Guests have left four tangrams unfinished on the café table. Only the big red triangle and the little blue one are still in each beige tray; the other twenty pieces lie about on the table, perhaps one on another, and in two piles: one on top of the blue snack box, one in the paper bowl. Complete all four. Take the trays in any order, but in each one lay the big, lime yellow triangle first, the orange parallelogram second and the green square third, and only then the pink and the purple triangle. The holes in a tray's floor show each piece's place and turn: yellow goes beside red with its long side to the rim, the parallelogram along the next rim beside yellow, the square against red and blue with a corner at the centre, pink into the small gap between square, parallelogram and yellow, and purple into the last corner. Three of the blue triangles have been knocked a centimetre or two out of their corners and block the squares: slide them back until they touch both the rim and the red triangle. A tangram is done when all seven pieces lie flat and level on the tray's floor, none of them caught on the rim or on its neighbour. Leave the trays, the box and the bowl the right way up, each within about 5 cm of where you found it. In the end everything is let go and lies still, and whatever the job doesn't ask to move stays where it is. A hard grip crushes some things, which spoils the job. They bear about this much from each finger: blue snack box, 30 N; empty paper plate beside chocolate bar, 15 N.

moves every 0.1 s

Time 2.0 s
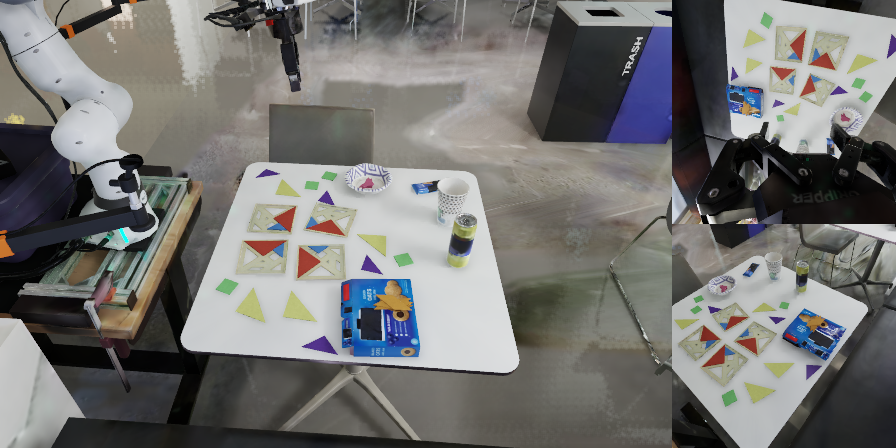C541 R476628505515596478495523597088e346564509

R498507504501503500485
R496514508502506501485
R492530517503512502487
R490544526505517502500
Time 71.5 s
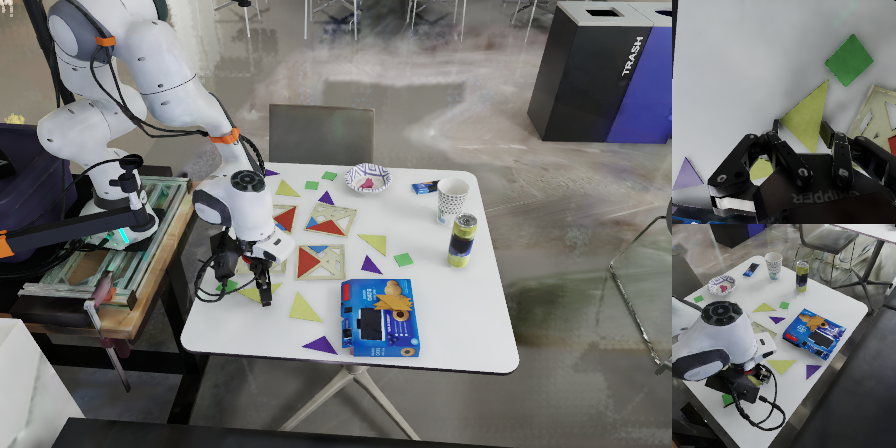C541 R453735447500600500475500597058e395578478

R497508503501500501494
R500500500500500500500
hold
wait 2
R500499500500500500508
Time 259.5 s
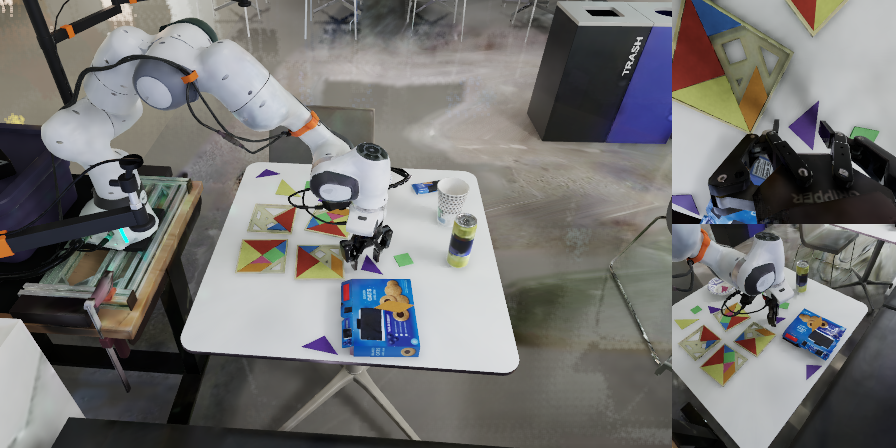C541 R517734471499600501589500545061e420600480

R507506499
R504504499
R502501499
hold
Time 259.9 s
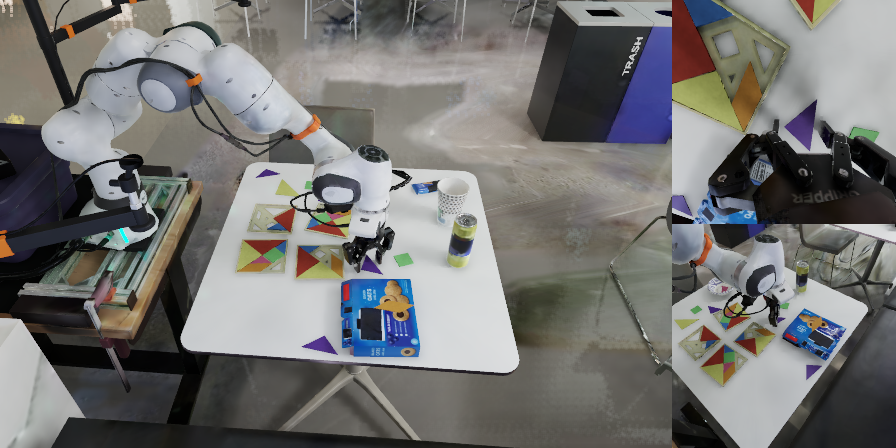C541 R518735470500600500589500546061e421602481

R499498499
R499498500
R498499501
R498499501
R498499501
R498499501
R498499501
R498499501
R498499501500500501478
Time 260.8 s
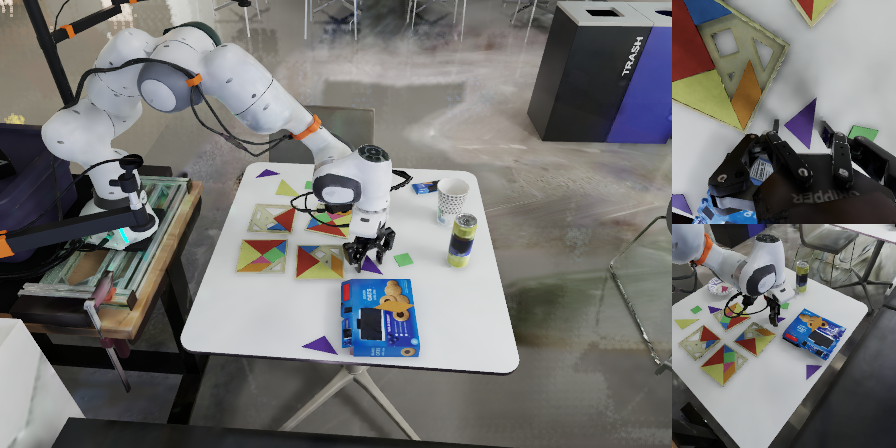C541 R518735470500600499589500546060e421602481

R498499501500500501478
R498499501500500501480
R498500501500500501489
R498501501
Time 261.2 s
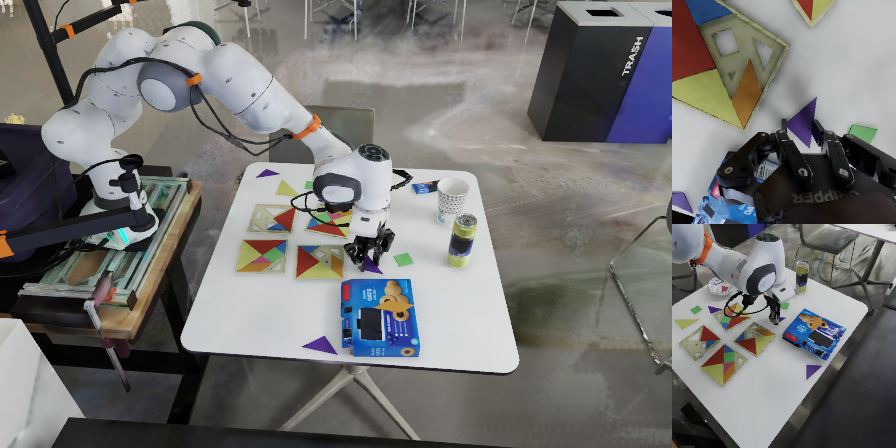C541 R519735470500600499589500546041e421602481

R498501501
R498501501
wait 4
R499493500
R499486500
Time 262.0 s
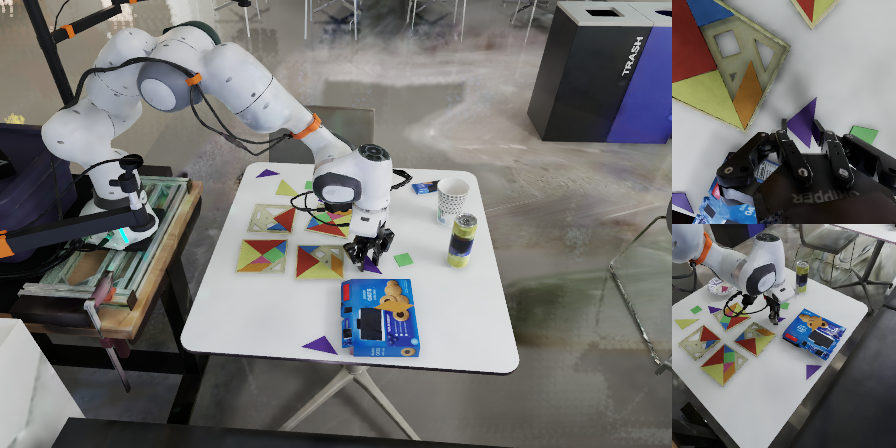C541 R518735470499600499589501546041e421601481

R487473500502487498500
R475461500503474496500
R454462499504457494500
R436467497504445491500
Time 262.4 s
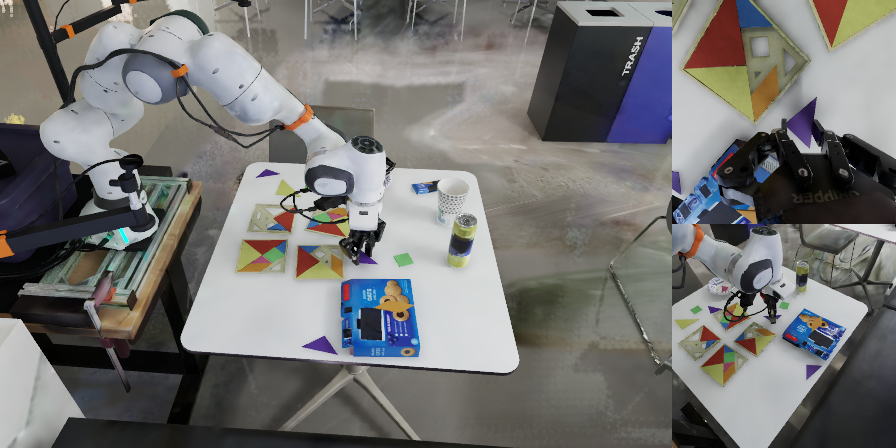C541 R512728471501600503572497569041e414595478

R426478496503438488500
R420486497502435487500
R419491499500434485500
R424492500499436484500
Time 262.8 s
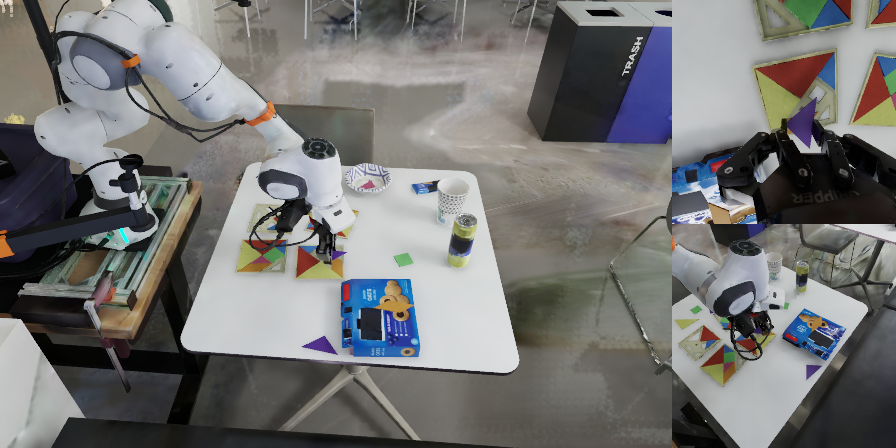C541 R491725471506599512514488598041e399584471

R445491499498453486500
R446493498496453485500
R447494498495449483500e457480498
R459494498495460486500e466484500
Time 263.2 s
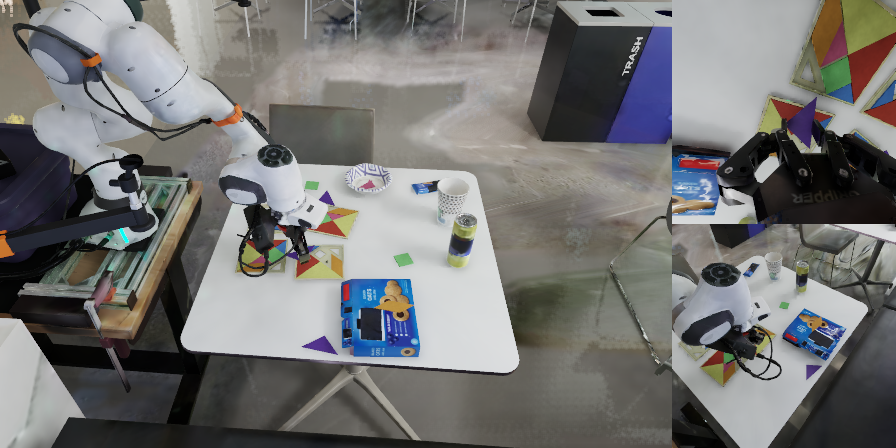C541 R473726472511598517463488592041e387579467

R460501496495463486500
R463507496495464486500
R475510496496473488500
R487512496497484491500
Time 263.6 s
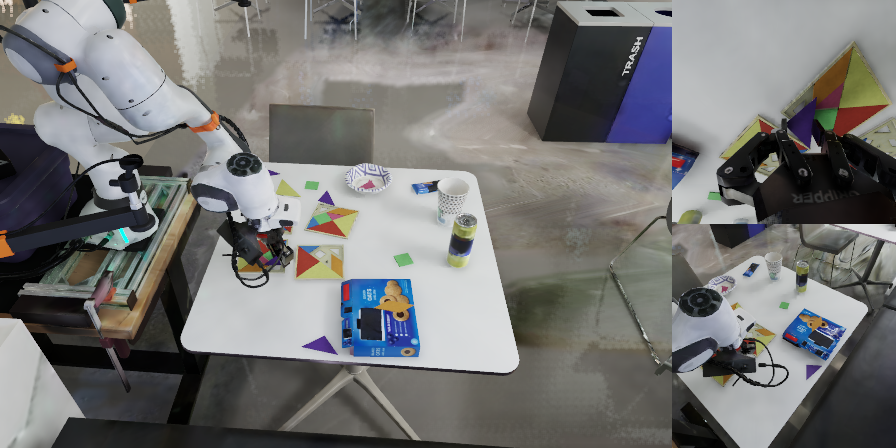C541 R461729471513597519434495575041e380578464

R501506498498492492500
R508502498498495493500
R511498497498497494500
R511497496498498495500
